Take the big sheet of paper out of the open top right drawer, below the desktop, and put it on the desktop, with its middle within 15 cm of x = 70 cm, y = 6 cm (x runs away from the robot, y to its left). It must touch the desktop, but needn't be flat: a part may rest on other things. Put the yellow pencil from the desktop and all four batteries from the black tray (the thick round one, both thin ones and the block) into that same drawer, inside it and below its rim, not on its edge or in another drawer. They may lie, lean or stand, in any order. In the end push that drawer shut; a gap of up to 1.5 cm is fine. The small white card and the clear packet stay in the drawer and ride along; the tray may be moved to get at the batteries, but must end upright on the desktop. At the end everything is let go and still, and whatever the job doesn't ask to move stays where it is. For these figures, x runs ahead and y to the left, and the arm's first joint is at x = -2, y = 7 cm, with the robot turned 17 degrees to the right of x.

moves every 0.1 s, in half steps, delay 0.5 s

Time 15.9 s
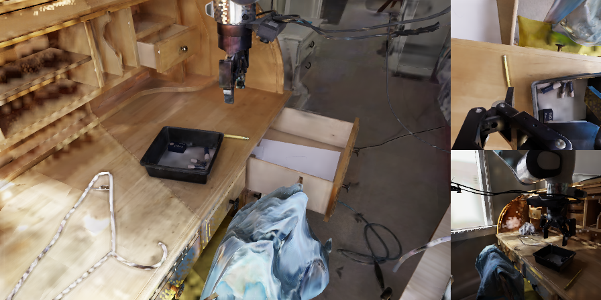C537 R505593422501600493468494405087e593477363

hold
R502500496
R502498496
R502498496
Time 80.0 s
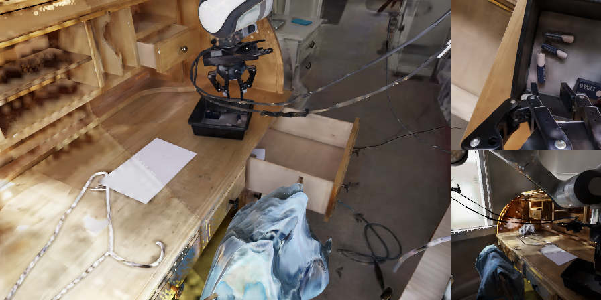C537 R508615461516599499401516500034e575505380

R494536509501492504500
R494532509502492506500
R494530509502492506500
R494526509502492506500
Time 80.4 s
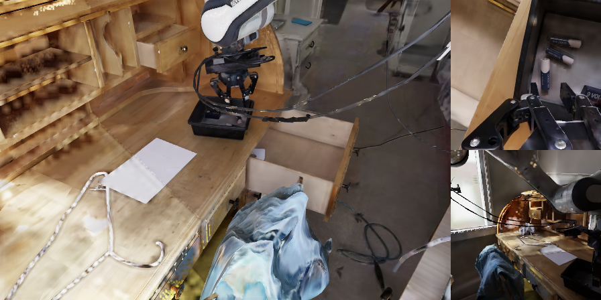C537 R510620459516599499401516500034e575506380

R494526509501492504500
R494526509501494504500
R494528509501494504500
R494524509501494504500
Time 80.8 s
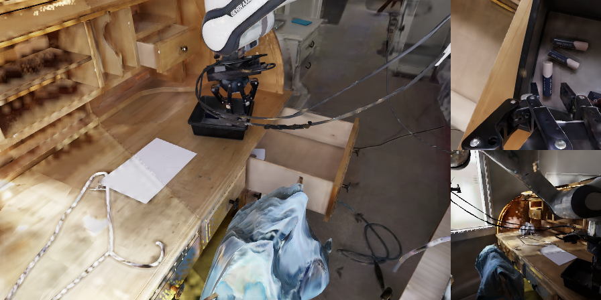C537 R510625459516599500401516499034e574508380

R492518510501494504500
R492514510501494504500
R492510510502494506500
R492510510502494506500
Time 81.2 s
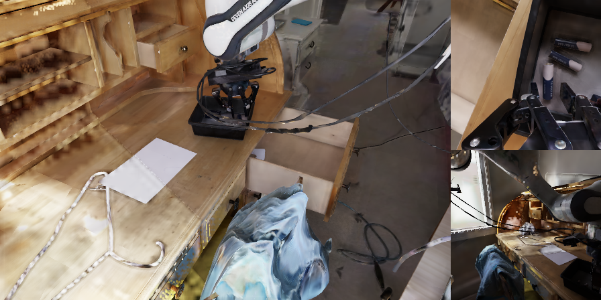C537 R511627459517599500401517499034e573509381

R492510510499494506500
R494510506499494506500
R494506506
R495502503
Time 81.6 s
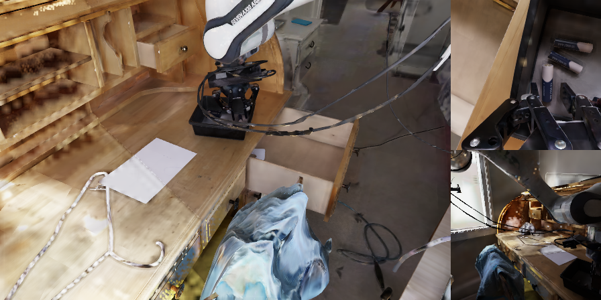C537 R511629459517599500401517499034e573509381

hold
R496498498
R496498498
hold
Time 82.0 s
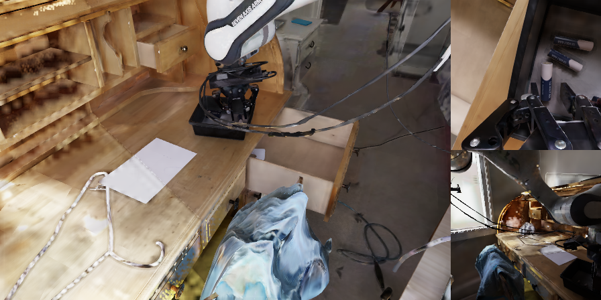C537 R510630460515599501401515497034e573510381

hold
hold
R501498502500500500466
R501498502500500500466
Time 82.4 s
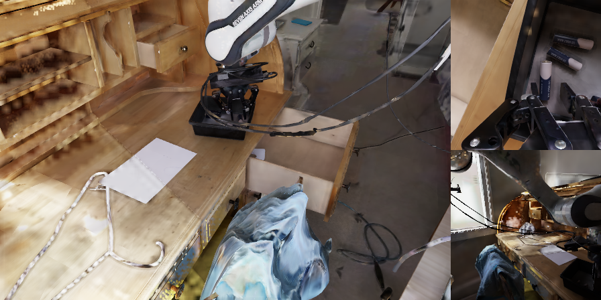C537 R510630461514599500401514496034e574510382

R501498502500500500470
R500498500500500500480
R500498500500500500486
R500498500499500498486
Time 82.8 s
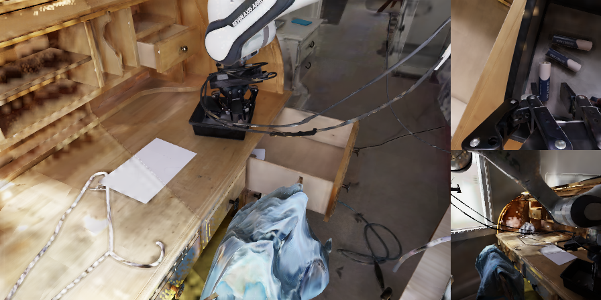C537 R510630460514599500401514495032e574510382

R500498500499500498486
hold
hold
R503500498
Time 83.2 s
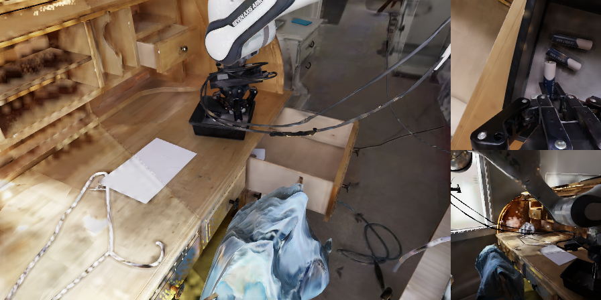C537 R510630461514599500401514496013e574510382

R503502498
hold
hold
hold
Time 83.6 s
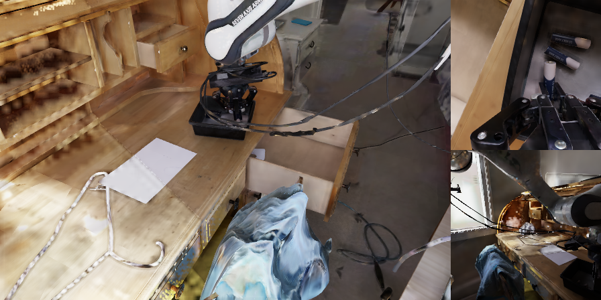C537 R509630461513599501401513496013e574510382

hold
hold
R498484501
R496466501
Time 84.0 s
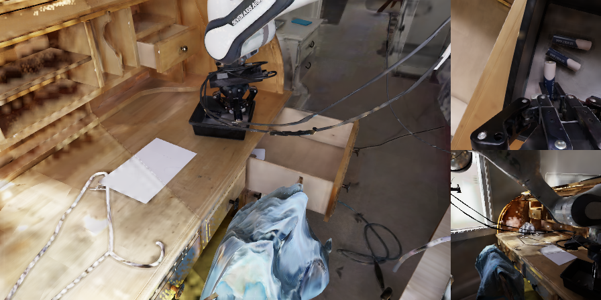C537 R510630460514599500401514496013e574510382

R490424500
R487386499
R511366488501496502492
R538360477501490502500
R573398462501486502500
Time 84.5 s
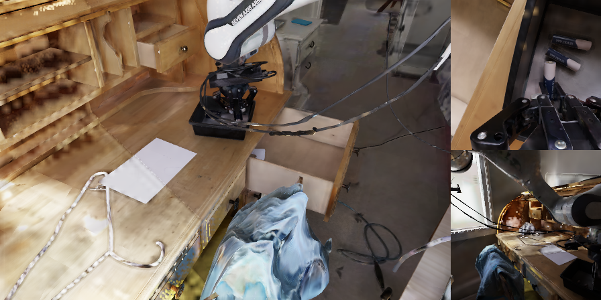C537 R510629460514599500401514495013e574510382

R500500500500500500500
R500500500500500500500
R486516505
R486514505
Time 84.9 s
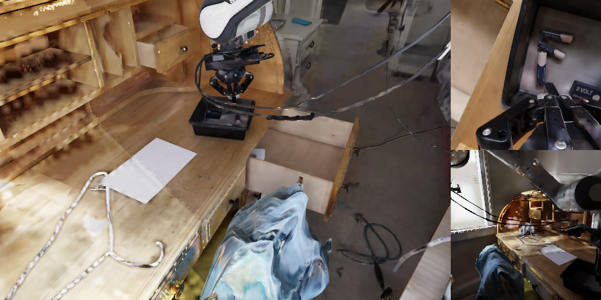C537 R507619461513599499401513495000e575507381

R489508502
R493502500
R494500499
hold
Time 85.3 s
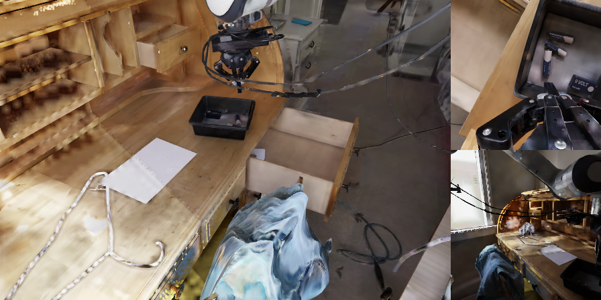C537 R510608461511599499401511492000e579499379

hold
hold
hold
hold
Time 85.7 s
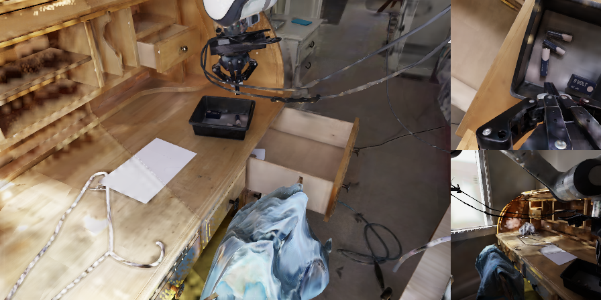C537 R509609462511599500401511491000e578501379

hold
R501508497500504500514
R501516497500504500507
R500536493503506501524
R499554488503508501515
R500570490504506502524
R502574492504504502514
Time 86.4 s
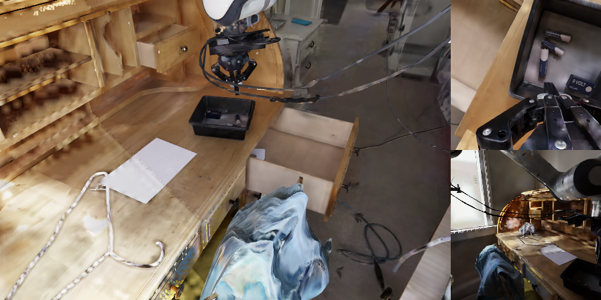C537 R508609461511599500401511492001e578501379

R503558493504502502505
R503548498
R502536499
R502530499
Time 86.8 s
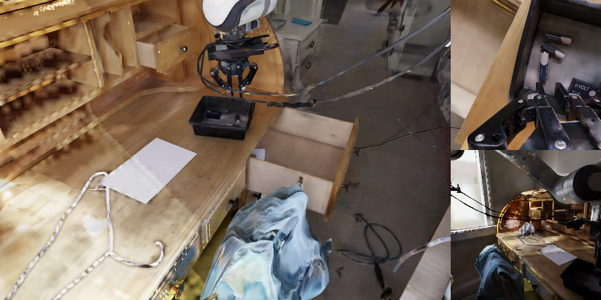C537 R508612460512599499401512495020e577502380

R503528501
R503526501
R503522501
R503520501
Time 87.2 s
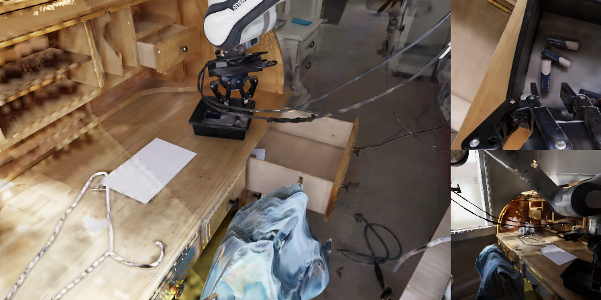C537 R509623459512599498401512496035e575506381

R503520501
R503520501
R503516501
R503510501
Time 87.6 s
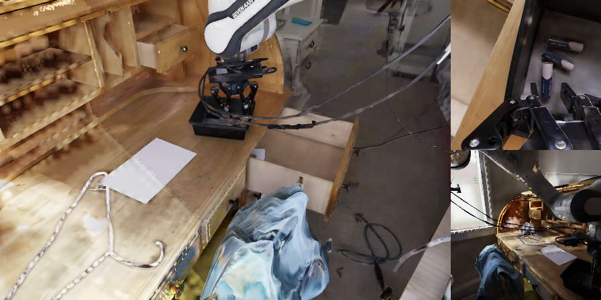C537 R509627459512599499401512497035e574508381

R503504501
hold
hold
R503502501504500502465
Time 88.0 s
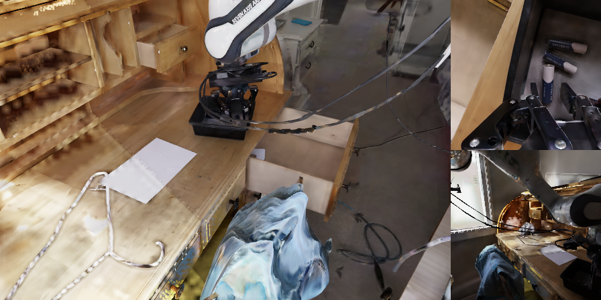C537 R509630459512599499401512497035e574509382

R503502498504500502465
R505502497501500502469
R510500493500500500479
R510500493499500498486
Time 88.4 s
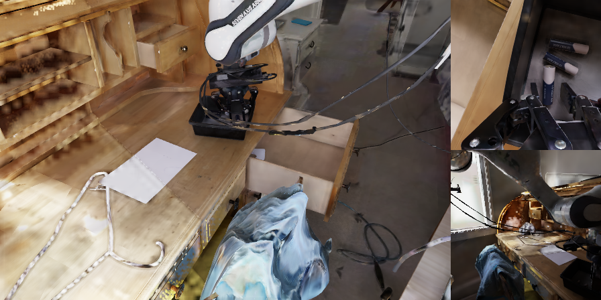C537 R509631459512599499401512497035e574510382

R508500494499500498486
R507500496499500498486
R503500498
hold
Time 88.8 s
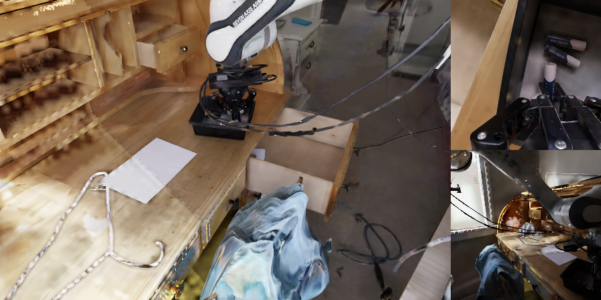C537 R508631460510599501401510497013e574509382

hold
hold
hold
hold
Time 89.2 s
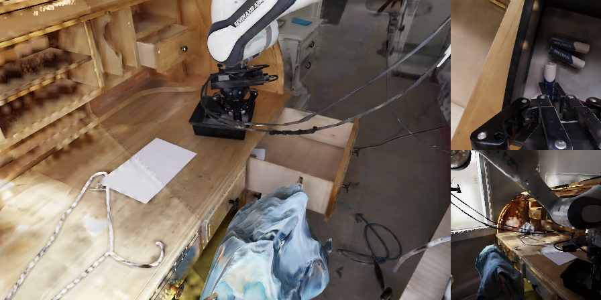C537 R509631459510599500401510497013e574509381

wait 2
R497484499
R494466499
R490422500
R485380503
R506356498501496502490
R529350490501490502490
R561390480501484502490
R589432471501478502490
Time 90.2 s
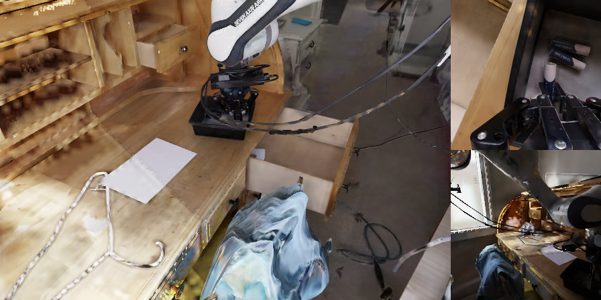C537 R510630459511599500401511497013e574507381

R603464464501476502490
R577482474502480503490
R574484474503478505490
R575480476504476507490
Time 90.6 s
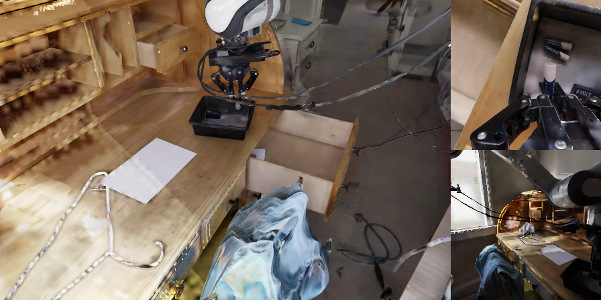C537 R509613458510599499401510496013e578499378

R585478476504474507490
R565476485504480507490
R568480486504478507490
R571486483504474507490
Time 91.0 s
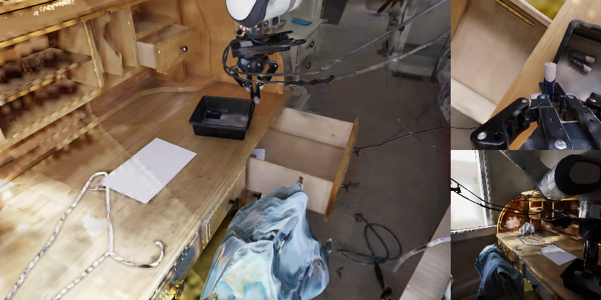C537 R521608454511599498401510489013e584489374

R581494481506470508490
R583512483506468508490
R579524485506468508490
R572534485506468508490
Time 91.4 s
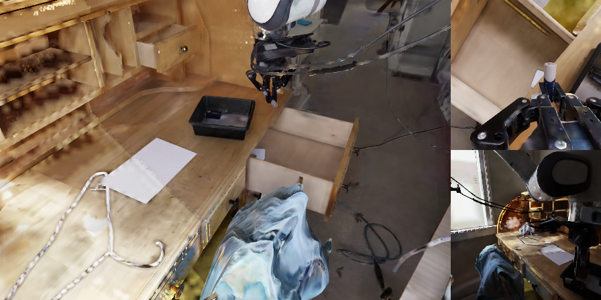C537 R532608449510600498402509481013e591482370

R557548491506468508490
R540560495504470509490
R527568501504472509490
R511578509504474509490
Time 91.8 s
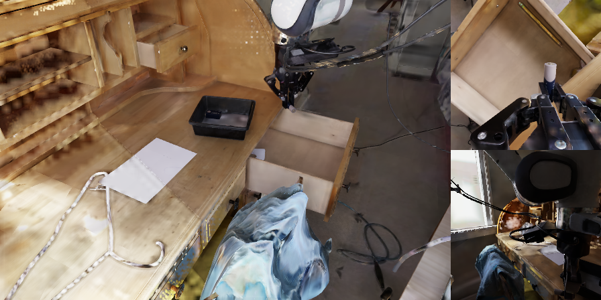C537 R545611444508600498405507469013e597477368

R501588516504476509490
R492594520503478508490
R487568523503482508490
R484568526503484508490
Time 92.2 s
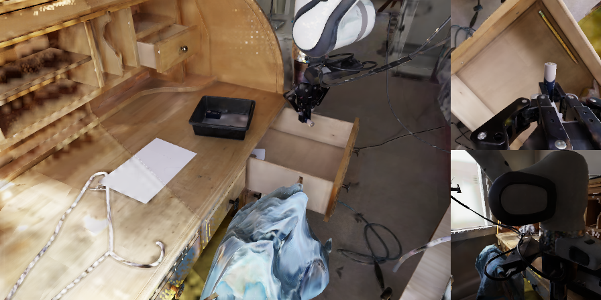C537 R555620440506600499410505457013e599476369

R481572530504482509490
R481582532504480509490
R479564533504484509490
R480572535503486508490
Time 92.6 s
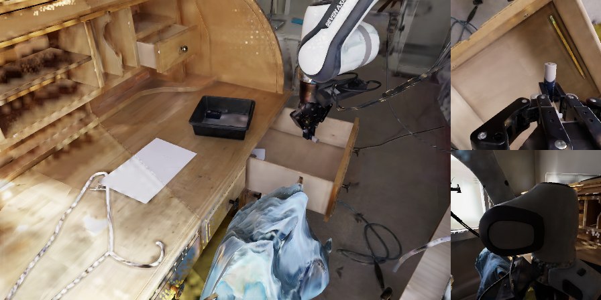C537 R559633438505600499414504448013e597481374

R478572535503488508490
R476574536504488509490
R475562534504490509490
R475556534504492509490
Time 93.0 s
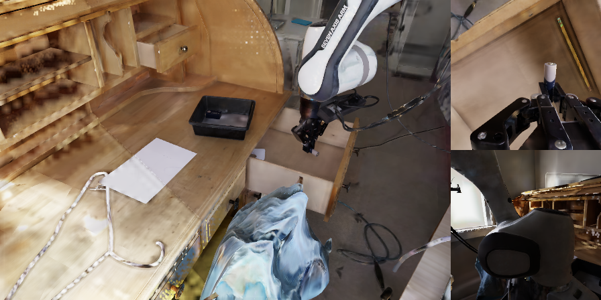C537 R560644437504600499418503442013e593487379

R475548534503494508490
R474540532503494508490
R474534532506496508490
R474530532506496508490
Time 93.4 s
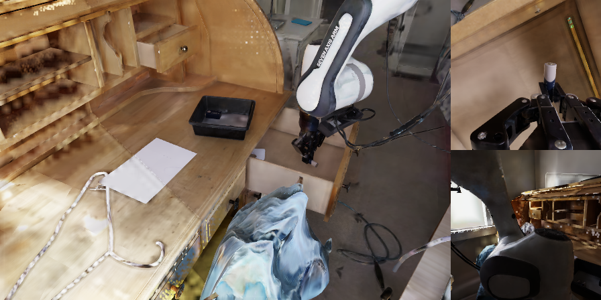C537 R561653437504600498421502439013e591493384

R475526531506496508490
R475524531503496508490
R475522531503496508490
R475522531503496508490
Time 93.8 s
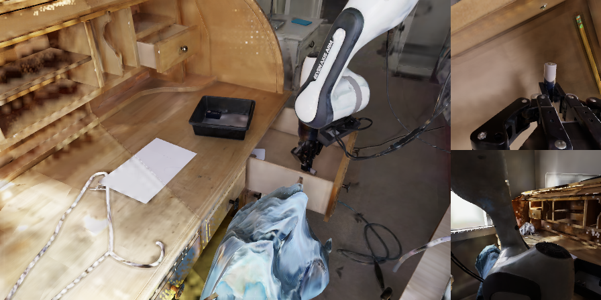C537 R561661437504600498422502438013e589499389

R475518531504498509490
R474512530506498508490
R476508528506496508490
R476504528504496507490
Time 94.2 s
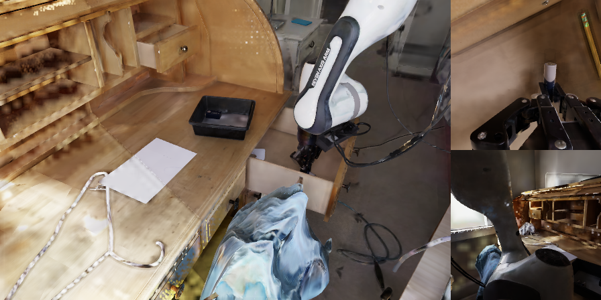C537 R561664437504600498422502437013e588502390

R476502528504496507490
R476502528504496507490
R480502523503498508490
R488504515
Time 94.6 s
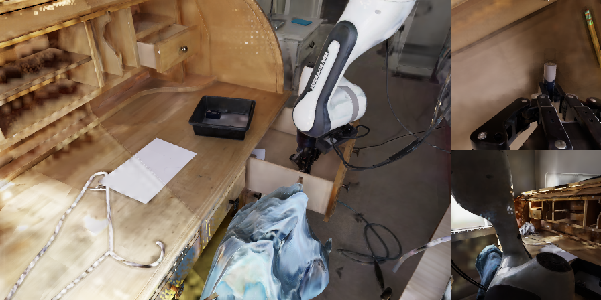C537 R561667438504600498422502437013e588504391

R496504508
hold
hold
R498498497
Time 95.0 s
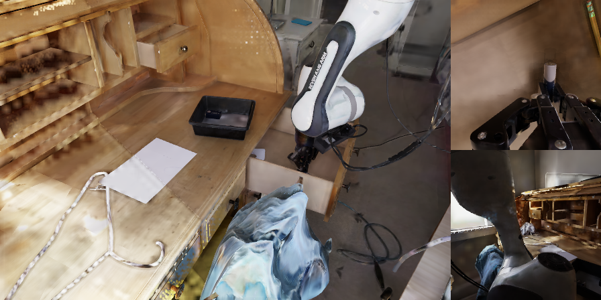C537 R559667440502600500423501437013e588504392

R498496497
hold
hold
hold
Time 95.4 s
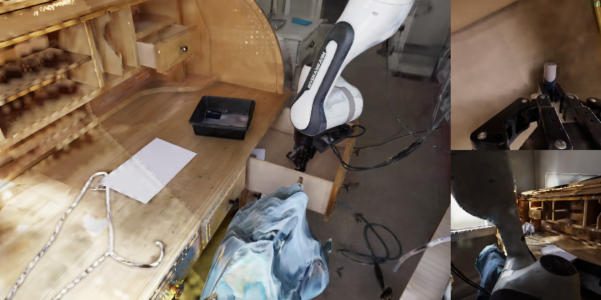C537 R558668441500600500423500436013e589505393

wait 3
R502496499501500497515
R502496499501500497515
R502496499501500497514
R502496499501500497506
R502496499
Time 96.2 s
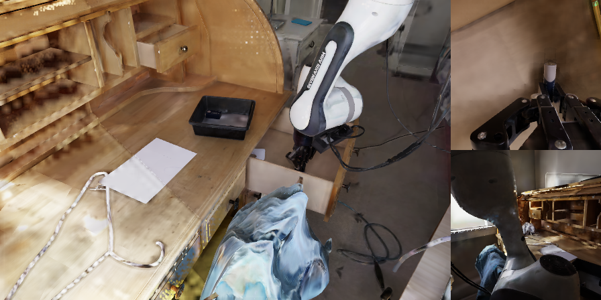C537 R558668441500600500423500436013e589506393

R502498499
hold
R503500498
R503500498
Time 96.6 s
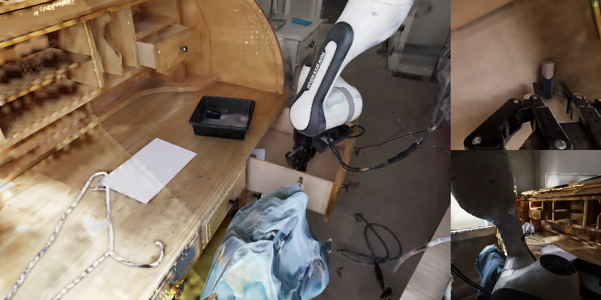C537 R558668441500600500423500436028e588506393

R502500496
R502500496
R499482496498498501500
R498464497498496501500
